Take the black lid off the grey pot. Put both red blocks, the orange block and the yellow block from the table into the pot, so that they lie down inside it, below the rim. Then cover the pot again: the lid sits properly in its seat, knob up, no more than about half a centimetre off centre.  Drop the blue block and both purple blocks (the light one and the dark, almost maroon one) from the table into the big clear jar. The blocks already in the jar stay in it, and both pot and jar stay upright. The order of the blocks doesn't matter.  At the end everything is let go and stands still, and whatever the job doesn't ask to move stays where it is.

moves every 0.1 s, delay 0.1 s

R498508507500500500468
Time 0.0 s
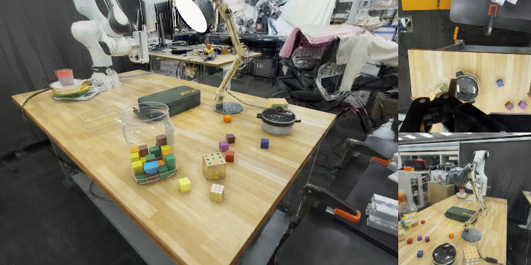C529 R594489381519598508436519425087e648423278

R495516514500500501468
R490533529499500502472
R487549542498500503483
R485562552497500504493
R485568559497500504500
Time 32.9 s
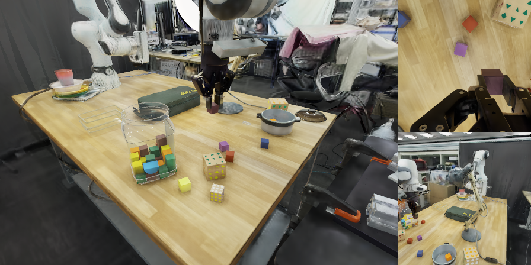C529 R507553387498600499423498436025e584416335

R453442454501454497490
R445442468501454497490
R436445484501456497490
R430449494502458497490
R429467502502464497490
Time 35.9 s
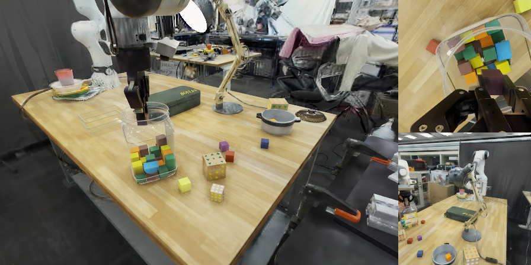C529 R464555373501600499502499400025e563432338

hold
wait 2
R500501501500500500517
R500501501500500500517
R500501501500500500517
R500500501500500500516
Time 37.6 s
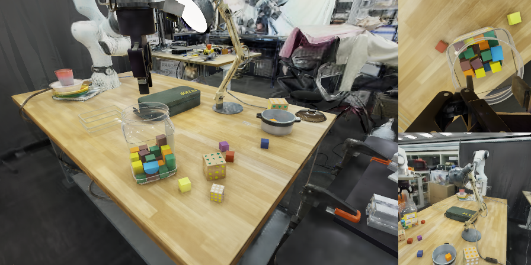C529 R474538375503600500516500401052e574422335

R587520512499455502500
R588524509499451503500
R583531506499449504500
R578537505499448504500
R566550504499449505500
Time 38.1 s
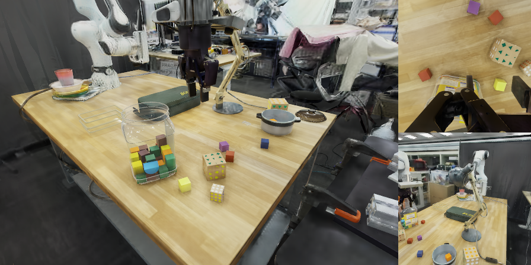C529 R507549380505600500567496426052e586415335

R555560504499450505500
R536569503499456505500
R521576504500462504500
R504568504500473504500
R494559505500483503500
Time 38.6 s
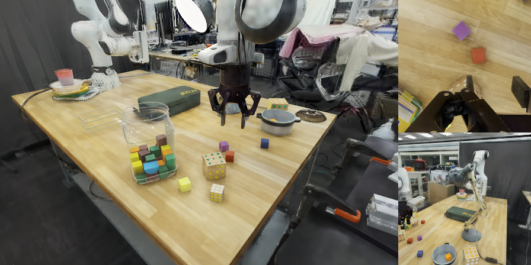C529 R526572380504600500595496469052e586417340

R488538506500490503500
R486520509500494503500
R484508511501496504500
R485502512501497504500
R486501511501498504500
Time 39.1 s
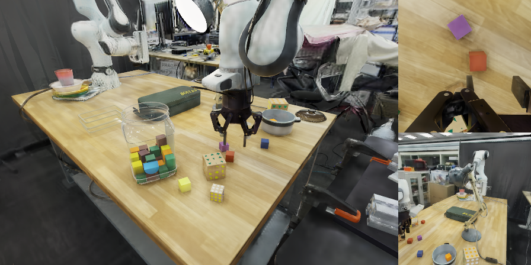C529 R526581379504600499597496475052e580422346

R488501510501498503500
R490502509500498503500
R493503505
R496504502
R498503499
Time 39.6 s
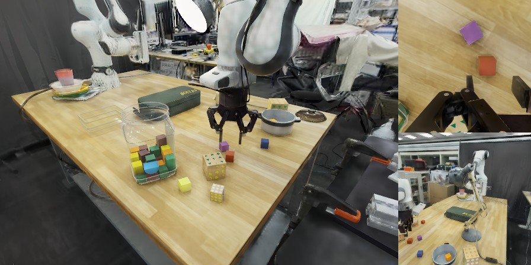C529 R523581382501600500597499477052e579423347

R499501498
R499499498
R500498499
hold
R501498500
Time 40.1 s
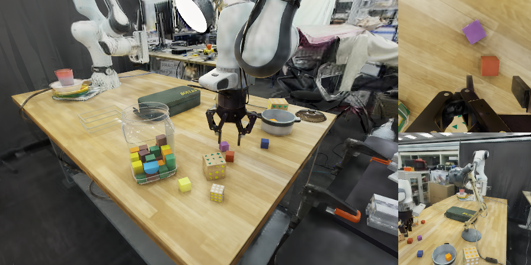C529 R522582382500600500597499477052e579424348

R501498500
R501498499
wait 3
R502506501
R503513503
R504522503500499500500
R504530504
R503533504
R502533504
R500529505
R499526506
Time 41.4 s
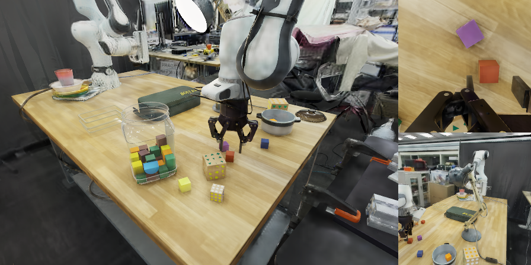C529 R524590381500600498597500476052e575428352

R499519506502498499500
R499513506502498499500
R499509505502498499460
R499507504502498499460
R499506504502498499460
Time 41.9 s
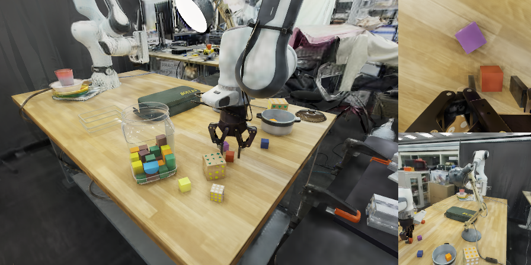C529 R524593382500600498597500476037e573431354

R500506504502498499463
R499506503501498499473
R500506502501500499475
R502496500500501500475
R503486499500501500475
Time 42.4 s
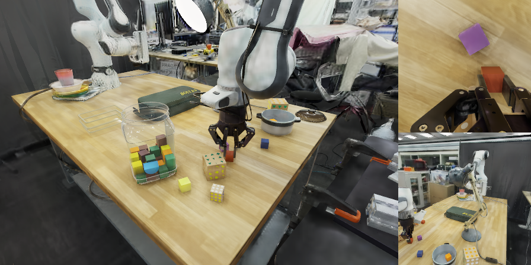C529 R524593383501600500598499479025e573430353

R503464499
R503441499
R510425506500506499490
R520417510499511499490
R540422523499521499490
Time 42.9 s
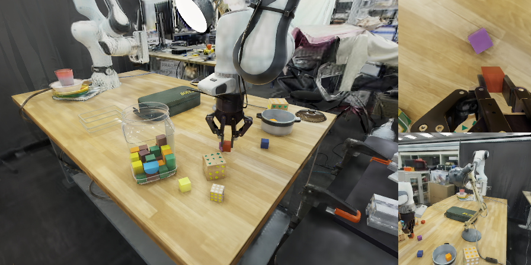C529 R522580387500600502597500476025e580424349

R555432532498529499490
R567444540498536499490
R572454544498540500490
R572461546498543500490
R569465545497544500490
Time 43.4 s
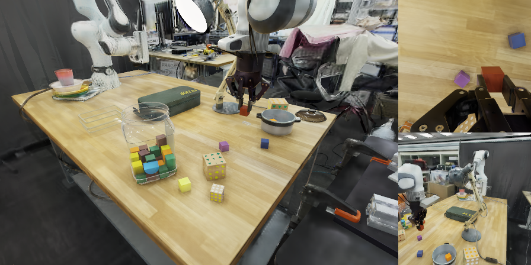C529 R542561407501600502579501439025e595414343

R567473545497543501490
R564479547497541501490
R553497540497535501490
R542513533497529501490
R523541518497521501490
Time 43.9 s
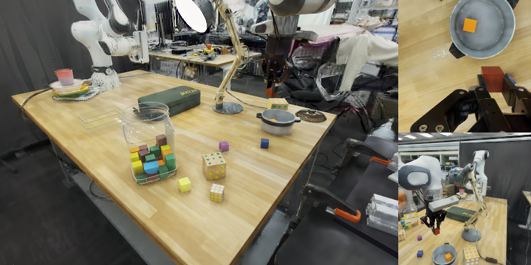C529 R567556426502600502542501409025e601415346

R508564509497514501490
R498573504498509502490
R494574502498505502490
R493563502498504502490
R493550502499503502490
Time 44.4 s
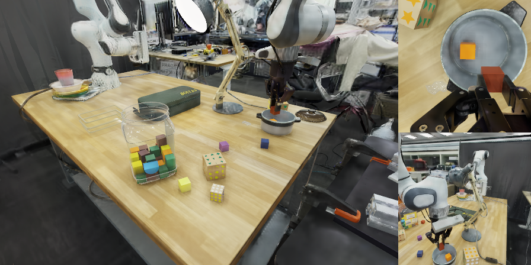C529 R571579428503600501532500405025e595423360

R493537502499502503490
R494527500499502503490
R494515499499502503490
R495506499499502503490
R494500499499502503490
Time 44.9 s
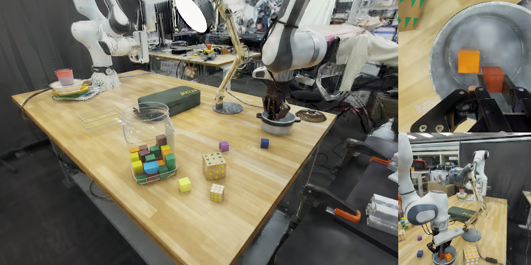C529 R571591429504600501532499405025e591432368

R494496499499502503490
R494496498499502503490
R495496497499502503490
R496497497499501503490
R498496498
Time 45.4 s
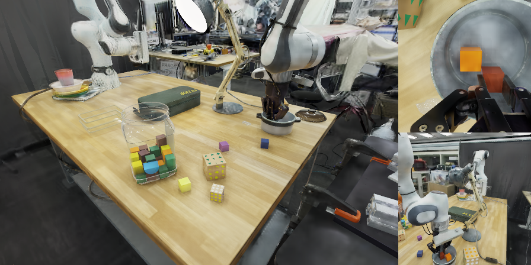C529 R569591429502600500530500405025e591432369

R500496499
R501496499
R500496499
R500497498
R500498497
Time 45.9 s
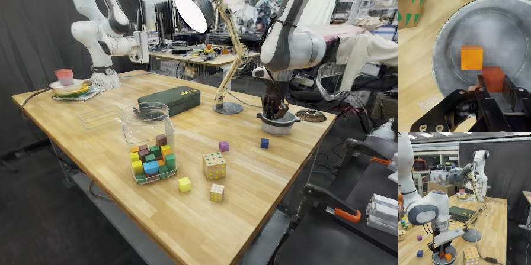C529 R569590429500600500530500405025e592432369

R501500496
R502500496
R502500497
R501500498
hold
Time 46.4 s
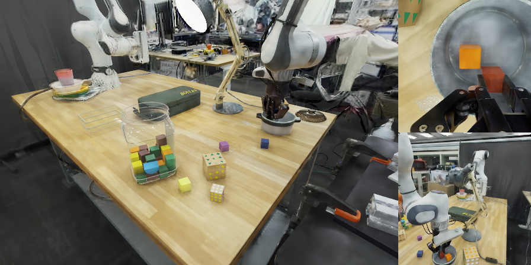C529 R569590428500600500530500405025e592431369

hold
hold
hold
R500500500500500499514
R500500500500500499509
R500500500500500499509
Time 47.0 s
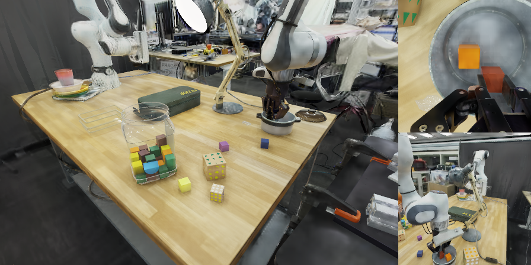C529 R569590428500600500531500405032e592431369

hold
R502493499
R503486497
R503472497
R503460496
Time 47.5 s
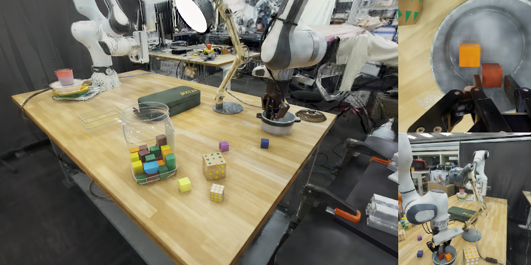C529 R569588428500600500531500405033e593429366

R501447498
R501438498
R487446489499501499518
R475457480500501499518
R455477466500501499514
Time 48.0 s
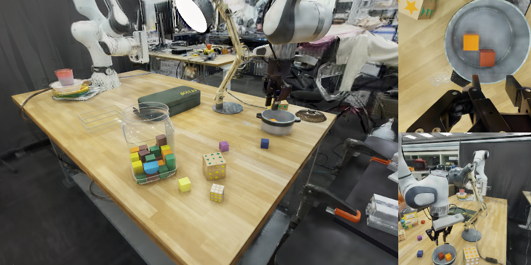C529 R565569428499600500531500405047e596420356

R441493456
R432505450
R428511450
R428516453
R429521458
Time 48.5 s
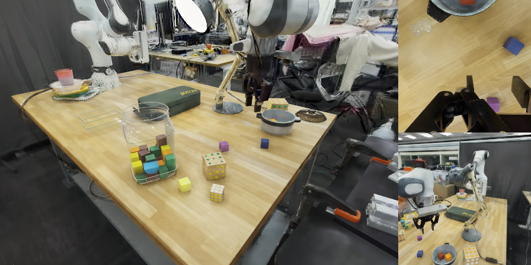C529 R540568408500600499532499405051e591418348

R436528466501501499500
R441533475
R459538490
R474542501
R486534509
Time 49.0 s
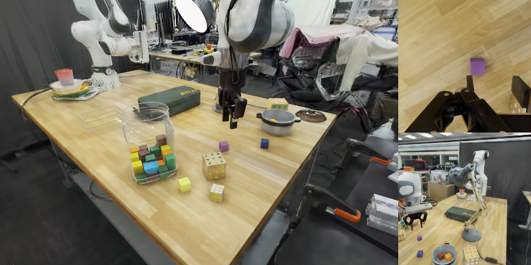C529 R523575394501600498532498405051e581422347

R492524511
R492515511
R493508511
R493506510
R494506509
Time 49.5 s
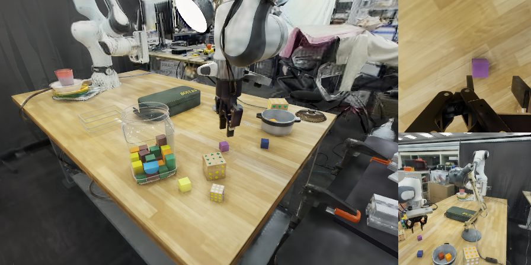C529 R522580395501600498532498405051e578426350

R496507508
R497507505
R498505503
R499502500
hold
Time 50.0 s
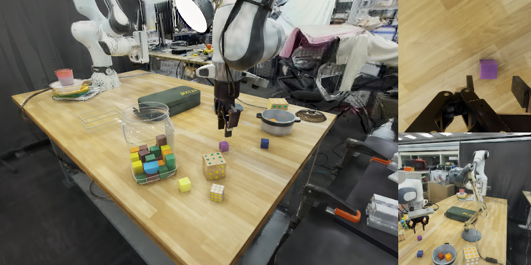C529 R521582398501600500531499405051e577427352

R499498498
R499498498
R500498498
R501498499
R502498499
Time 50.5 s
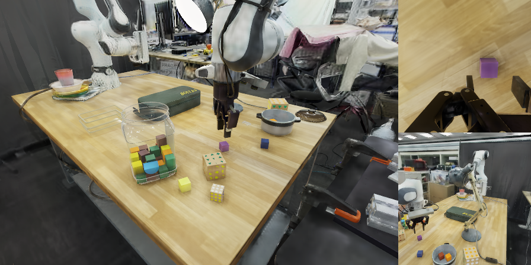C529 R520582398501600500531499405051e576428352

R502498499
R502498499
R501498499
R501498499
R501506499
R501513499500499500500
R501522499
R501530499
R501533499
R500533500
R498529502
R496525503
